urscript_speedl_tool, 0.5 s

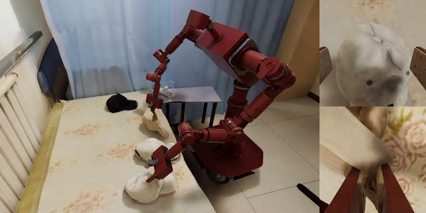R -61 916 1247, -18 96 -22, -72 2 69, 6. L -58 824 611, -67 74 -10, -14 0 99, 74. Camera 988, 0 56 83, 100 0 0

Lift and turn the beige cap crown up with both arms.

speedl(in_tool([-0.009, 0.024, -0.004, 0.09, 0.00, -0.29]), a=5) # right
rq_move(255) # right
speedl(in_tool([0.000, 0.000, 0.000, 0.00, 0.00, 0.00]), a=5) # left
rq_move(0) # left
